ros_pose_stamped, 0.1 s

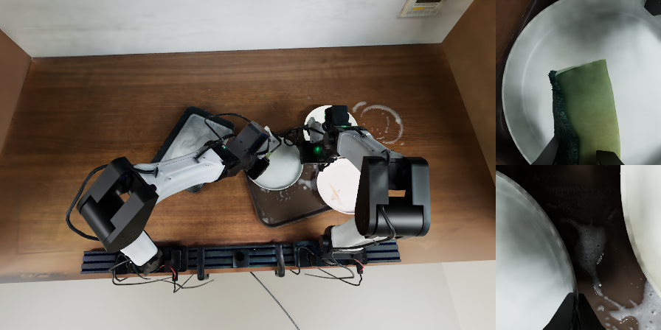R 292 -205 31, 20 34 -92, 12 -94 -32, 3. L 273 -66 70, 34 -39 -86, -76 -65 -1, 18. Camera -44 -24 843, 36 -1 -93, -4 -100 -1
right_pose: {position: {x: 0.2922, y: -0.2047, z: 0.0310}, orientation: {x: -0.979, y: -0.040, z: -0.110, w: 0.168}}
right_gripper: {position: 0.0027}
left_pose: {position: {x: 0.2730, y: -0.0658, z: 0.0699}, orientation: {x: 0.874, y: -0.406, z: 0.243, w: 0.110}}
left_gripper: {position: 0.0179}

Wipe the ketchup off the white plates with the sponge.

right_pose: {position: {x: 0.2922, y: -0.2047, z: 0.0310}, orientation: {x: -0.979, y: -0.039, z: -0.110, w: 0.168}}
right_gripper: {position: 0.0000}
left_pose: {position: {x: 0.2441, y: -0.0514, z: 0.1094}, orientation: {x: 0.868, y: -0.396, z: 0.270, w: 0.126}}
left_gripper: {position: 0.0114}
